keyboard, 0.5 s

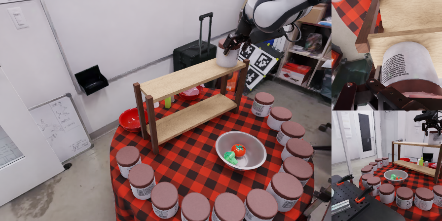R 273 356 811, -16 92 36, -92 0 -39, 88. Camera 720, -3 63 78, 100 5 0

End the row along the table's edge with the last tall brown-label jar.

-
